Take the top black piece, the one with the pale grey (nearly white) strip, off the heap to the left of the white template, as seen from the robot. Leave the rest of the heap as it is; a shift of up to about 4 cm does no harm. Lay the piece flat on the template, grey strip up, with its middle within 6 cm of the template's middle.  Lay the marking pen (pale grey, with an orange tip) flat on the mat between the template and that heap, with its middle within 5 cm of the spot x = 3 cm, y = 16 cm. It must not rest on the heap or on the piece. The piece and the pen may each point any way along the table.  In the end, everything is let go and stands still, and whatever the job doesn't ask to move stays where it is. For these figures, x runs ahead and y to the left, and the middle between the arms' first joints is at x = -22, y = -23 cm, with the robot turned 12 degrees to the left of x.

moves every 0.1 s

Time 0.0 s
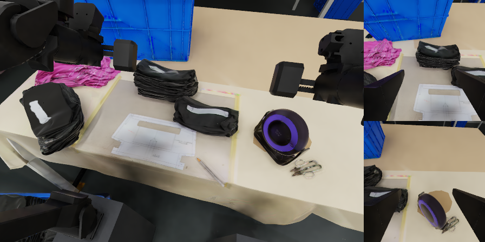C554 R567570328520565573597497476087 L453570355514566574598502480086

L498502502499499500500
L491506508495496500500
L480513515490492500500
L470519521485488500500
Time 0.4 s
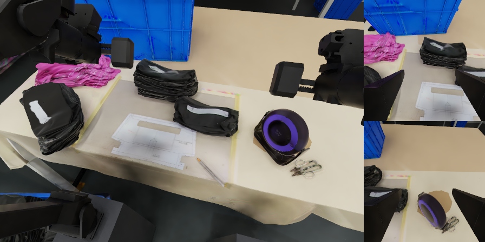C554 R567570328520565573597497476086 L447574359508573568599500488086

L461527524481484500500
L453532523479481498500
L446537521477480497500
L441541516476479496500
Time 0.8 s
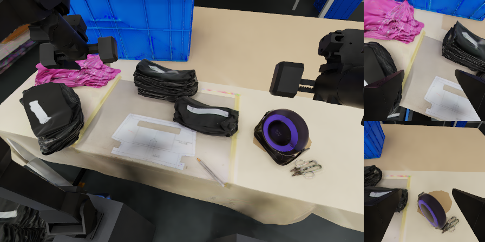C554 R567570328520565573597497476086 L427588366495590543599498515086

L438544509476478495500
L439544502476478494500
L443542497478479494500
L450538493481482494500
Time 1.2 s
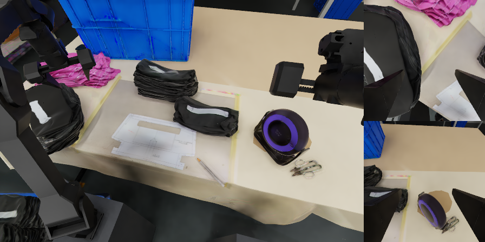C554 R567570328520565573597497476086 L406604366494599513591500541086

L460533490484485494500
L470524490488489495500
L483514494493493497500
L493505498498497499500
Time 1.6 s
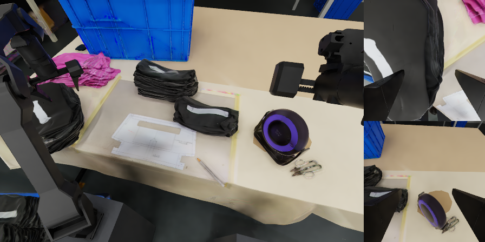C554 R567570328520565573597497476086 L393615362500600495583503556086

hold
hold
hold
hold
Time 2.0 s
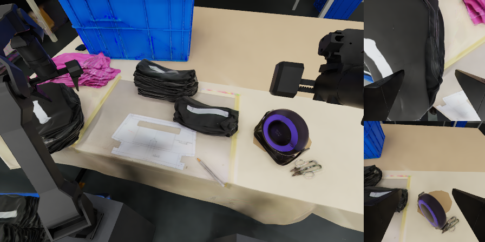C554 R567570328520565573597497476086 L393615362500600495583503556086

L500502500500500500460
L499503498500499500460
L499504498500499500469
L499504498500499500490
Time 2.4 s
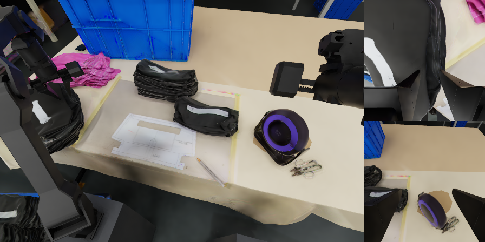C554 R567570328520565573597497476086 L393616361500600495583503556032

L498504499500499500507
L498503498500498501500
L498503498
L499504498
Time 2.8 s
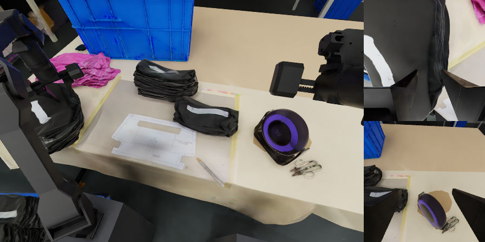C554 R567570328520565573597497476086 L392617361500600495581503558039

L499504498500499500500
L499504498
L498503499
L498503498500498500500
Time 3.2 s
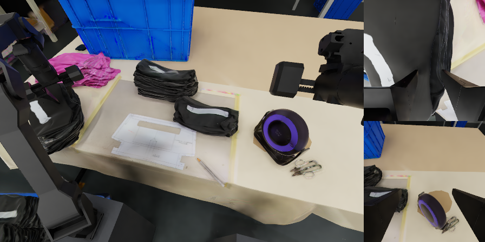C554 R567570328520565573597497476086 L392619360500600495581503559039

L498503498
L499504499
L500505500
L500500500
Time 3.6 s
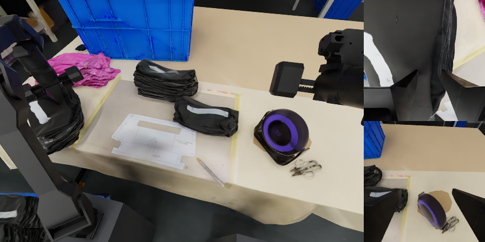C554 R567570328520565573597497476086 L391620359500600495580503560039

L500500500
hold
hold
hold
hold
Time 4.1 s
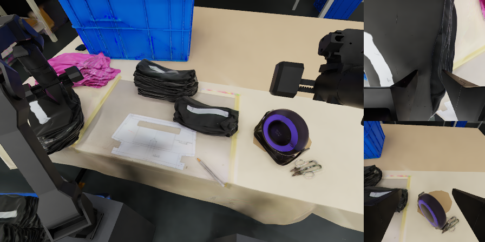C554 R567570328520565573597497476086 L391620359500600495580503560039

L500500500500500500460
L500500500500500500460
L501501500500500500475
L501501501501500500493
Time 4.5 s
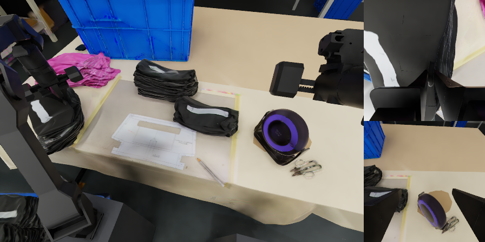C554 R567570328520565573597497476086 L391619359499600495580503560007

L500501500500500500493
L500500500500500500493
L501492500
L502483500
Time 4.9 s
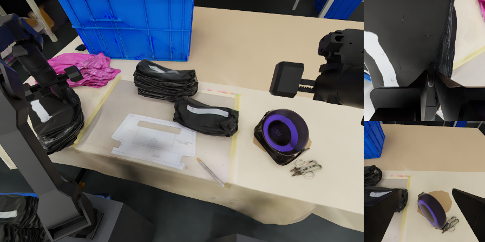C554 R567570328520565573597497476086 L391618360499600496580503560007

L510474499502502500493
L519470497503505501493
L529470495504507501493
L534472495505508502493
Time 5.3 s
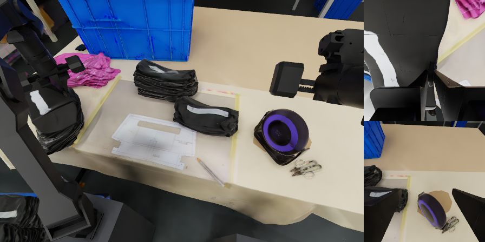C554 R567570328520565573597497476086 L398608359498600499583502556007

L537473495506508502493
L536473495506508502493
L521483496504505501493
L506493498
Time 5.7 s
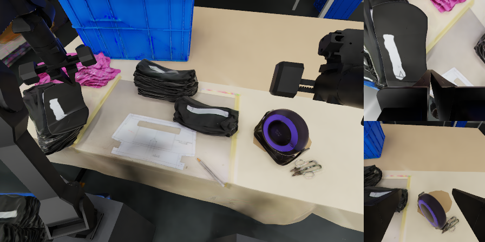C554 R567570328520565573597497476086 L411599358497600506588500547000

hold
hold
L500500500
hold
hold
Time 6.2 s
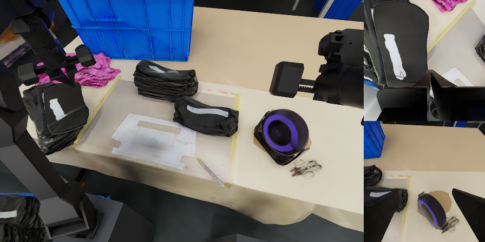C554 R567570328520565573597497476086 L411599357497600506588500547000

hold
hold
L497512503497499499500
L494534509491497498500
L492542510489496497500
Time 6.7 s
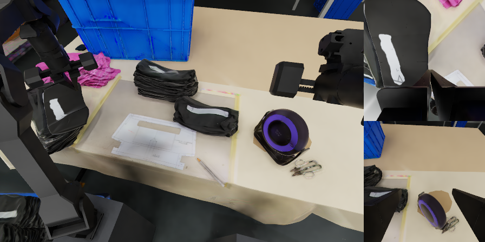C554 R567570328520565573597497476086 L409607359499600499587502549000

L496524505494498498500
L499505502
hold
hold
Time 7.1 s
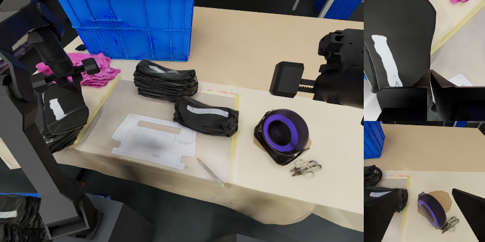C554 R567570328520565573597497476086 L408610360499600495587503550000

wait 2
L500502500500500500540
L500504499500500501540
L501505499500500500531
L501505499500500500510
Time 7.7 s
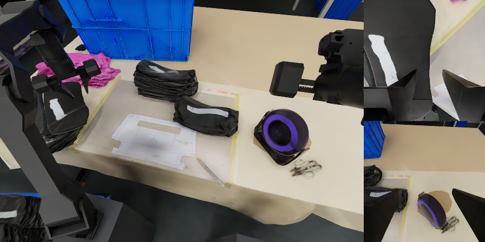C554 R567570328520565573597497476086 L409612360499600496587503550042

L500504498
L500504498
L500505499
L500505499
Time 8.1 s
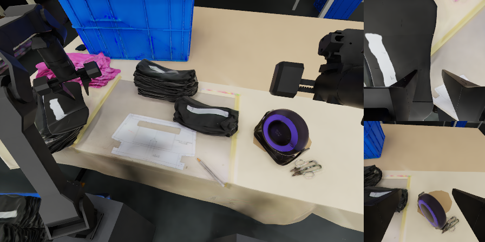C554 R567570328520565573597497476086 L409614359499600496587503550041

L500504499
L501504499
L501504499500501501500
L500504498
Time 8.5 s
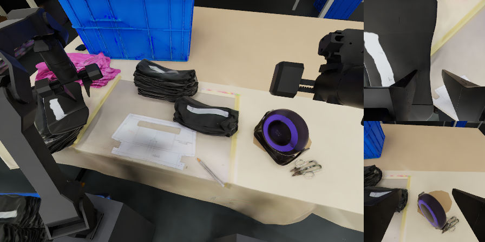C554 R567570328520565573597497476086 L409615359499600496587503549041

L500504499
L500505500
L500504500
L500505499
